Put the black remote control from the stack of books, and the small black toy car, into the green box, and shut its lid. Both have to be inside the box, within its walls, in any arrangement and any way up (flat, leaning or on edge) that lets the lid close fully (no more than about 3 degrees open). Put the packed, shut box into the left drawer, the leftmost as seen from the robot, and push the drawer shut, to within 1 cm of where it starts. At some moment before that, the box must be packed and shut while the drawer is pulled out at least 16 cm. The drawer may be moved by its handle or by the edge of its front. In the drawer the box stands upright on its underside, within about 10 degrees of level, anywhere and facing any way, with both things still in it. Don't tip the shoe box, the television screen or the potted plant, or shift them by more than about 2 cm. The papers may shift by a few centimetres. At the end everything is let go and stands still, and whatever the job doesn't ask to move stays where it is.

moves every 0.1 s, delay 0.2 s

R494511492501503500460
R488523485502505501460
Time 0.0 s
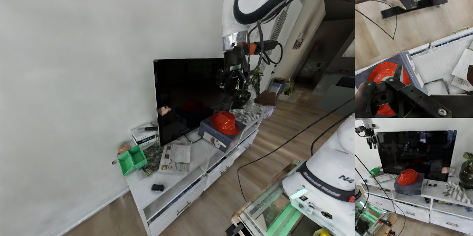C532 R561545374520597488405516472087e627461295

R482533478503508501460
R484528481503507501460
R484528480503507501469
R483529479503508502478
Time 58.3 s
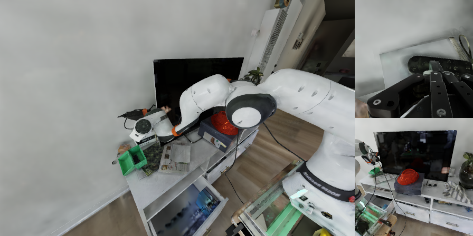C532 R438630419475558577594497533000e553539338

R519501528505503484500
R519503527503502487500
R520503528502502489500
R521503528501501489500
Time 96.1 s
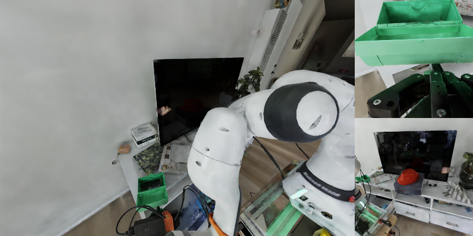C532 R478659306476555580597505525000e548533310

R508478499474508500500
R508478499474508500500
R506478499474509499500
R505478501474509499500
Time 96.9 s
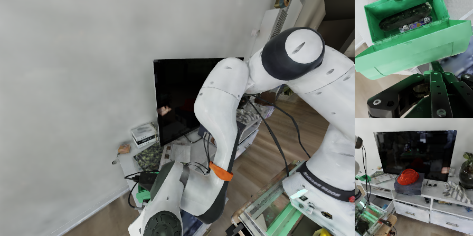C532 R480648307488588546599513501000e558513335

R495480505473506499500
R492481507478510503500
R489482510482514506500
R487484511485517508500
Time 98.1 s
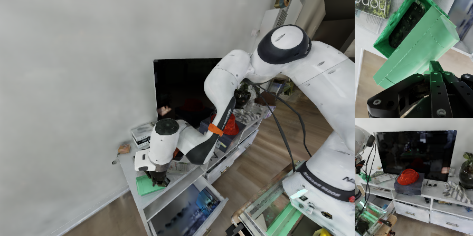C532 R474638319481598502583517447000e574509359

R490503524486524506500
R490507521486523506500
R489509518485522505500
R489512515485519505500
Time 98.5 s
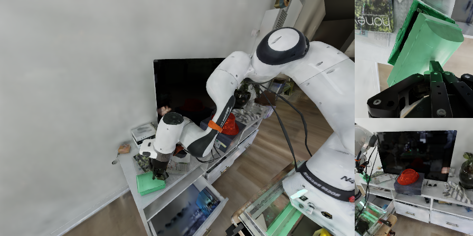C532 R472638327475597496567514427000e577510362

R488514513486518505500
R486515513487517505500
R484516513487517505500
R483511510490512504500
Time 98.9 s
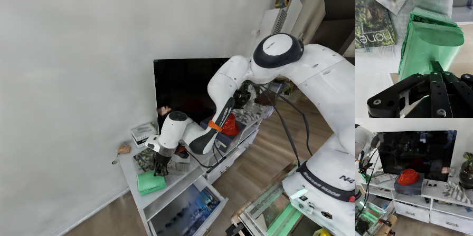C532 R473641332471595490552507415000e579513366

R483507507493508503500
R486492505493506505500e502504503
R490481504491507506500
R497472506488508508540
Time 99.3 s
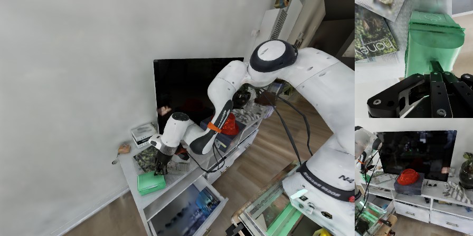C532 R472643334468593486542500409000e581516369

R506467508486509509540
R518480510487508509540
R525494512488507508540
R525504510490506507540
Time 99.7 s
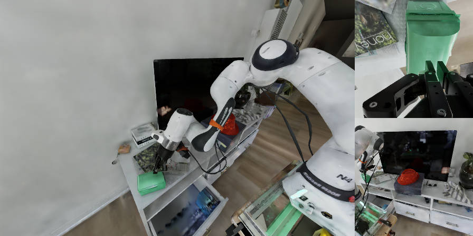C532 R472637334460589478536493407016e585516372

R516504507494505505540
R510505506495504505540
R505504505496503505540
R504504507497503505534
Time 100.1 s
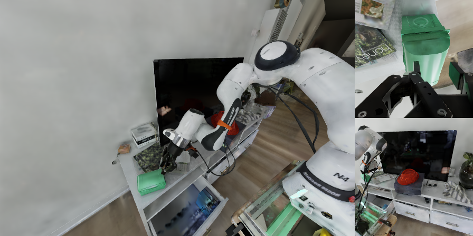C532 R481638336455585472531485406049e592516376

R503504508497503505525
R503504508497503504517
R501504507498502504508
R500504507498502504500
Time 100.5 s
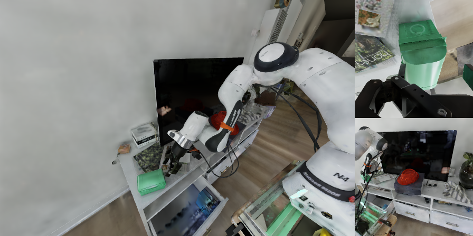C532 R484640336452582470529482406083e593517376

R500504507498502504500
R498504506498501503500
R496502505499501503500
R494500504499501503500e495503498
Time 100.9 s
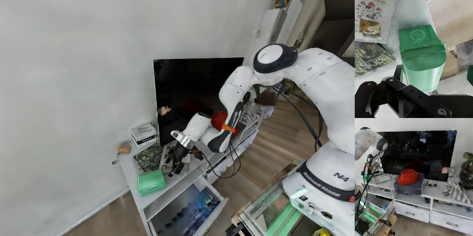C532 R487641337450581469527481406087e593517377

R493499505500500503500
R493500505
R493500505
R493500505
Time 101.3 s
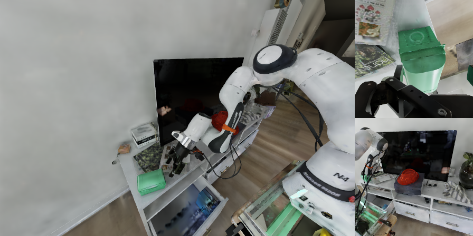C532 R487642337450580468527480406087e593517377

R493501505
R494501504
R495501502
R497501501
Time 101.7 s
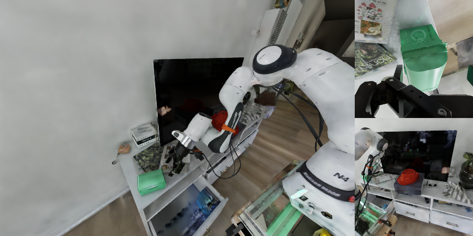C532 R486641338448580468527480406087e593518377

R499502500
hold
hold
hold
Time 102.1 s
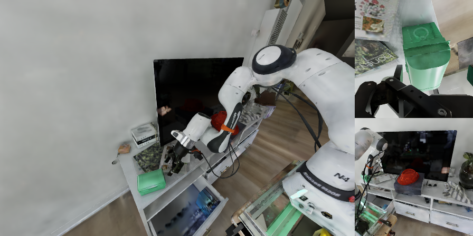C532 R485641339448580469528481406087e592518377

hold
hold
hold
hold
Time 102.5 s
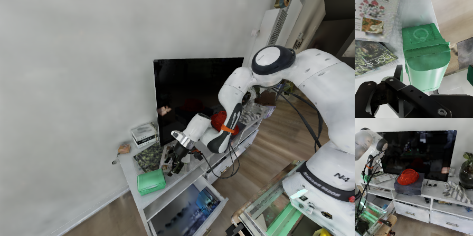C532 R485642338448580469528481406087e592518377

R498504499500499500500
R495509498500498500500
R493514497499497500500
R492517496499496500500e508530512
R492517496
R492516497
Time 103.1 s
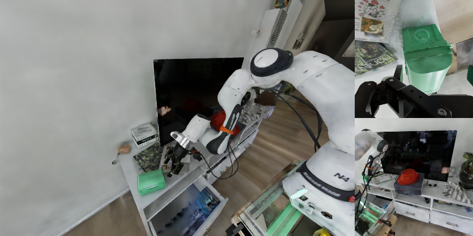C532 R484644338448579468530481406087e592521378

R492515498
R491514498
R490514498
R490516497
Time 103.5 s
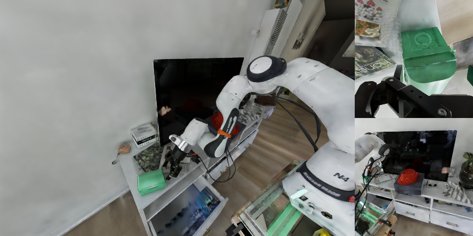C532 R483649337448578465532480407087e592528379

R490517498
R490518498
R493514499
R496510501
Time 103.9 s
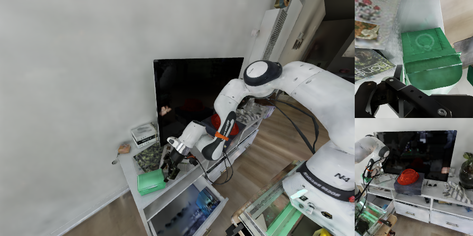C532 R480652336448578465532480407087e590532379

R498506502
R499504502
R500503502
R500502502
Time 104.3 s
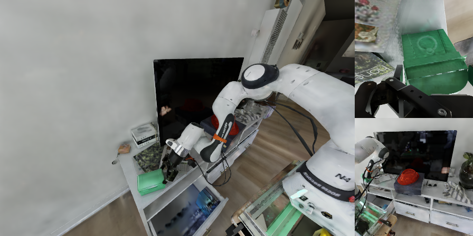C532 R478654335448578465532480407087e588534378

R500502501
hold
R500499499501500499460
R500498499500500499460
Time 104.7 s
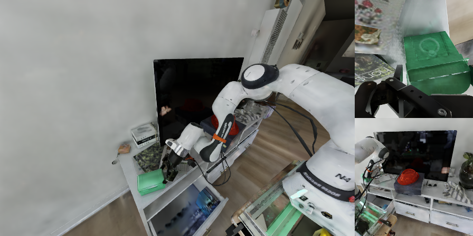C532 R479655336449579466532480407087e588534378

R500498500500500499460
R501498501500501499460
R501498501500501500460
R502498501500501500460
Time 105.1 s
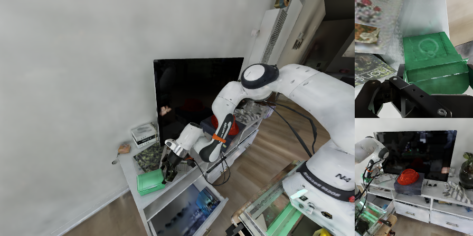C532 R478655335450579466532481407081e588534378

R502498501
R501498501
R501498501
R501498501
R501492501
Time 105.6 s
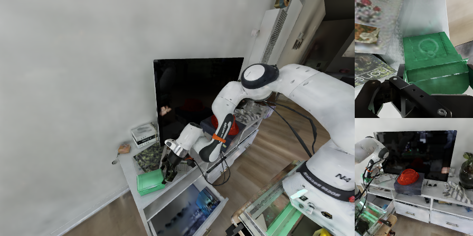C532 R478655336450579466532480407081e588534378

R501486500
R501480499
R502476497
R502479496
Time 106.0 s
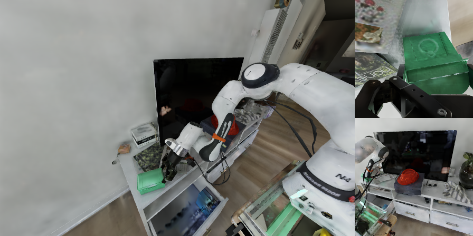C532 R478655337449580467531481407081e588533378

R503483496
R504489496
R504492496
R503493496
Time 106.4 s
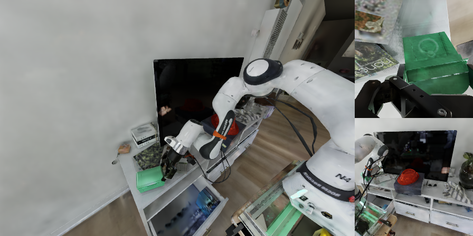C532 R478651337449580468531482407081e588530377

R502493496
R502494497
R501497499
R501499500
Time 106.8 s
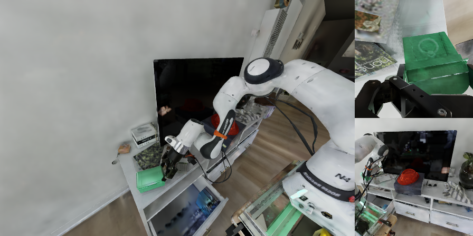C532 R478649336449579467531481407081e589529378

hold
hold
hold
hold
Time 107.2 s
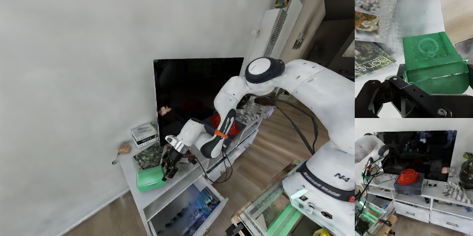C532 R479649336449579466531480407081e590529378

hold
hold
hold
hold
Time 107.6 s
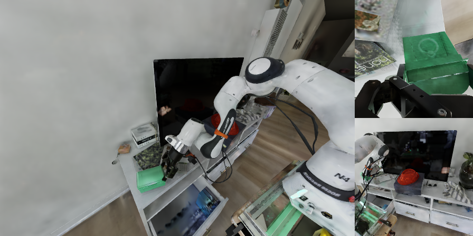C532 R479649336449579466531481407081e590529378

R507486491500501499490
R514472484501501497490
R523468475502503494490
R529468470503504492490
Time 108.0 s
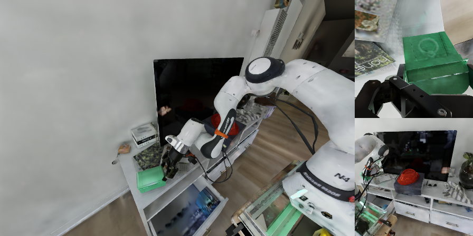C532 R479648335450580466532480407081e589527377

R534472469505505490490
R526477479505505492490
R527484481505503491490
R530491481504501490490
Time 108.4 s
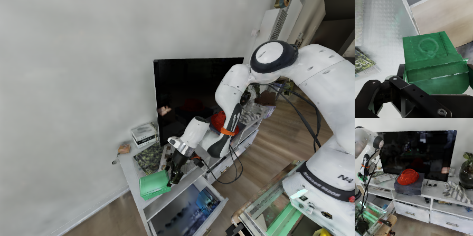C532 R487643325456584468529479407081e584513370

R538500479502500489490
R533503484501501490490
R533507482500500490490
R532509481501500490490
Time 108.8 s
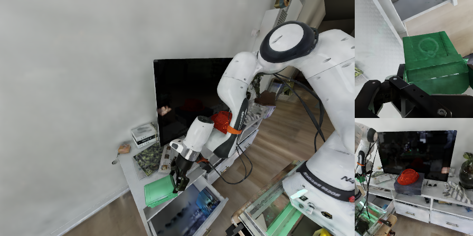C532 R495641318464589471528480406081e581503362

R534512478502498489490e498492492
R526509483502499492490
R523515485503498492490
R520522487504497492490
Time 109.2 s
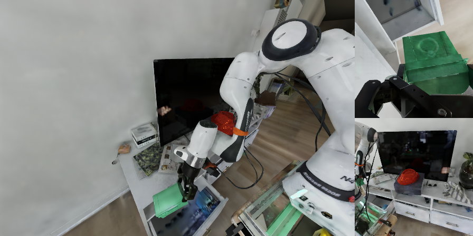C532 R505645311475592470527477406081e582502362

R521530487505497490490
R514525490504498493490
R507533492504498495490
R501541496505498496490
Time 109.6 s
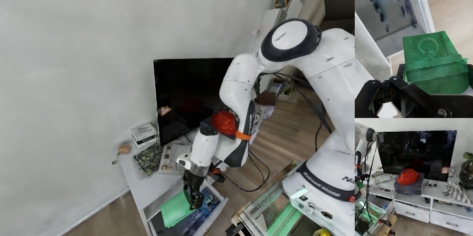C532 R513651306485595473530478407081e579503359

R497550499506498496490
R493543499505499498490
R489547500504499499490
R488550502505498499490
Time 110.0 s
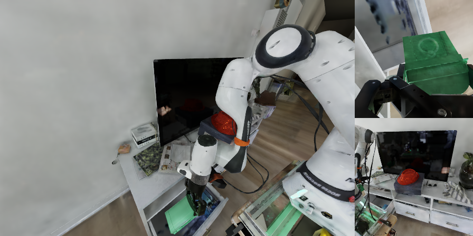C532 R517660305492597477533481407081e573507356

R488556504506498498490
R489547502505499499490
R489549501505499499490
R489552502505498499490
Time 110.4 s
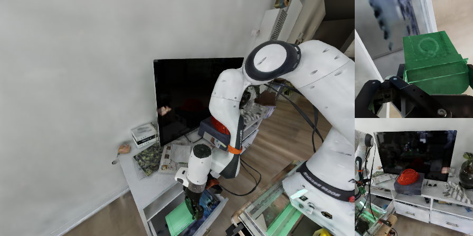C532 R517671306495598481536484408081e567515354

R489557504506497498490
R490548503505498499490
R492551502505497499490e482543485
R493553504506496499490
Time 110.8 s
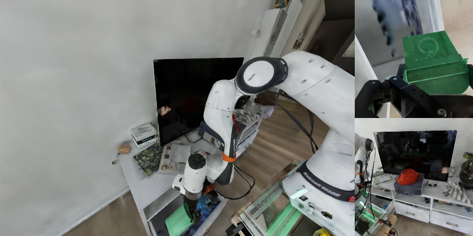C532 R516682306499599486537487408081e562525351

R494558506507495499490
R493549504506495500490
R496551505505496499490
R499553508505497498490
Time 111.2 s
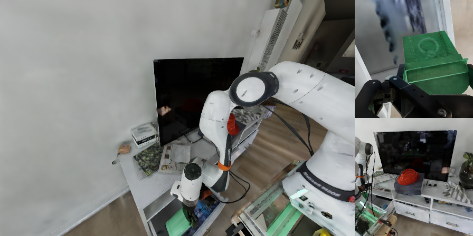C532 R516694307502600490539490409081e558534348

R502557511505498498490
R506560512504499497490
R509562512504499497490
R510561512504500496490
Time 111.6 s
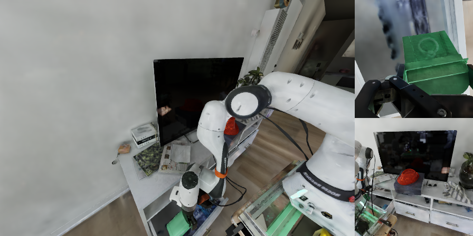C532 R517706309505600495541493409081e557544346

R511560513504500496490
R512559514504500496490
R512556515504500497490e504549483
R515553518503501497490e507546487
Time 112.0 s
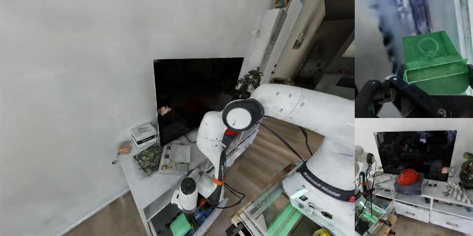C532 R522720312510599497540493409081e557556345

R518551521502502497490
R519546521500502498490
R518542521499502498490
R517537519499502498490
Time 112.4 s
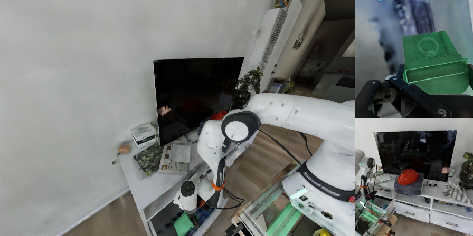C532 R527731317515599499538493408081e559566344

R512528513e510525498
R508526509e507524493
R505525505500500500490
R503525503500500500490
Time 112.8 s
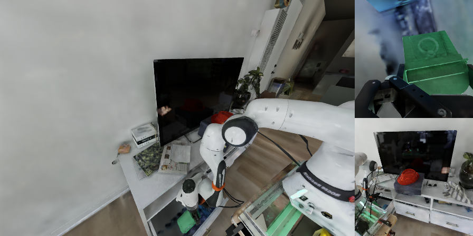C532 R532739323518598497535491407081e563573346

R503523503
R503523502
R502522502
R500522501502499501490
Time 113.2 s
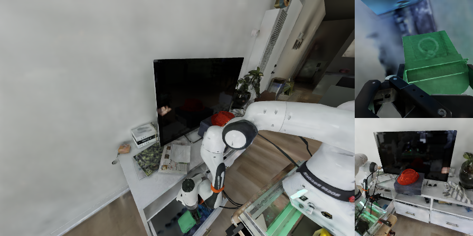C532 R533742323520598495533489406081e564576344

R499521500503498501490
R498519501503497501490
R498515501503496502490
R498512503503496502490
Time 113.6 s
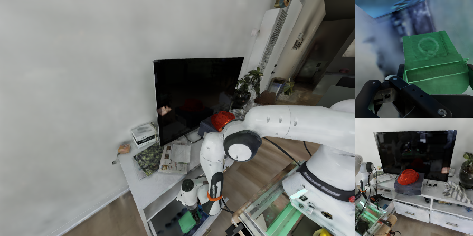C532 R534746324521597493531487406081e560577335

R500510505502497503490
R502510508502498502490
R503510509502498502490
R503509508502498502490
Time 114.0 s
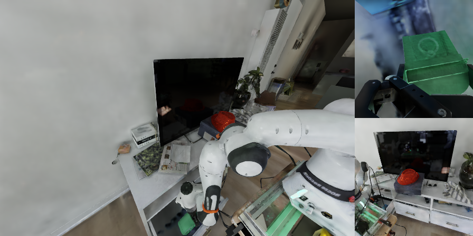C532 R533747322521598495532488406081e557577324

R502508504502498502514e504507500
R500507501501499501506e503506501
R498504500501499501506
R497503500
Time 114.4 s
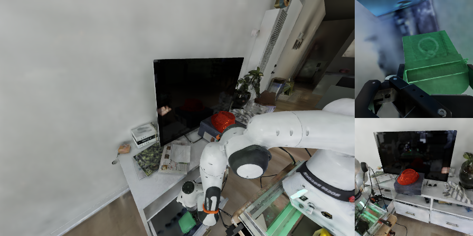C532 R534748324520598496534489407084e557578323

R498502500
R501503499
R504503499
R506503499
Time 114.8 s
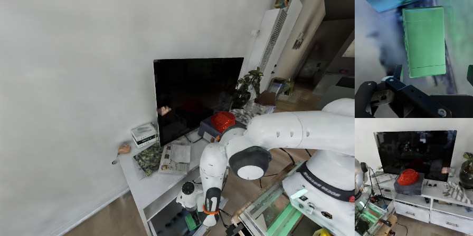C532 R532748324519598497535490407087e557579323

R506504499
R506504499
R506503499
R506503499
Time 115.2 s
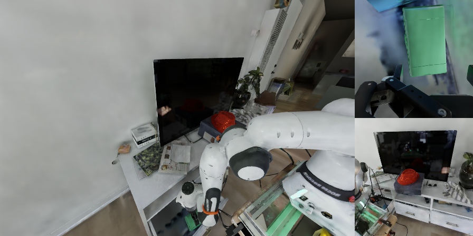C532 R532748324518598497534491407087e557579322

R505503499
R505503499
R504503499
R504502499
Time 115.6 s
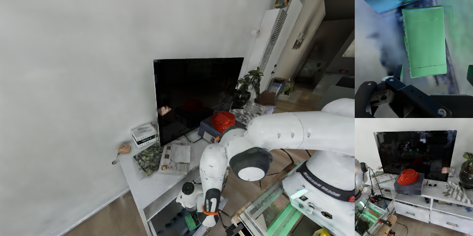C532 R532748324519598497533491406087e557579322

R504502499
R504502500
R503502500
R503502499
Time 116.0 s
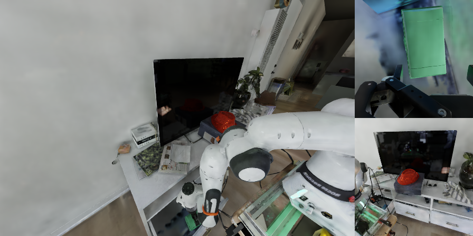C532 R533749324519598497534491406087e557579322

R502501499
R502501499
hold
hold
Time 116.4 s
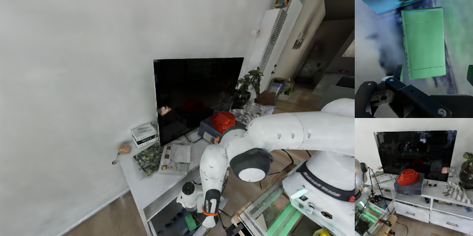C532 R533749324519598497534490407087e557579322

hold
hold
hold
hold
R498499500
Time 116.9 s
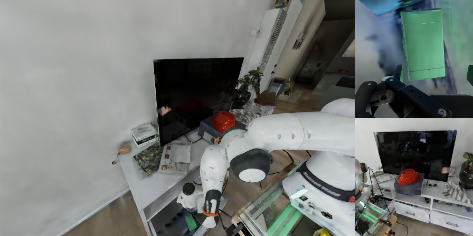C532 R534749324520598497534490407087e557579321

R497499500
R497499500
R496499501
R496498501
R496498501
R495498501
R482482490502497498500
R468466479504493495500
R455451470506491492500
R446439463507491490500
R457448474506495492500
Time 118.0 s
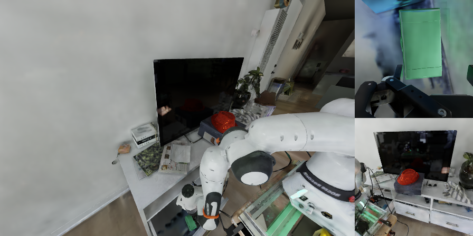C532 R532748321521598499539490408087e556578318

R459447477506495492500
R463447479507495491500
R466445471508497498460
R466442461508499507460
